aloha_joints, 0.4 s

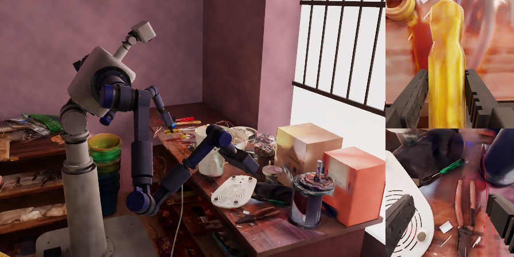R joints -63 51 129 -131 56 89 -9, 474 -531 178, 65 6 -75, 18 -98 8, 54. L joints 25 71 -43 -114 -16 101 -49, 422 318 79, 37 0 -93, -4 -100 -1, 26. Camera -243 -1652 849, 36 87 -34, 93 -38 0
[0.439, 1.237, -0.758, -1.990, -0.274, 1.766, -0.851, 0.32, -1.105, 0.897, 2.253, -2.282, 0.978, 1.558, -0.153, 0.66]

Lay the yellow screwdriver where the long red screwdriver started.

[0.242, 1.374, -0.761, -2.063, -0.381, 1.984, -0.773, 0.00, -0.866, 0.848, 2.076, -2.289, 1.054, 1.556, -0.207, 0.66]
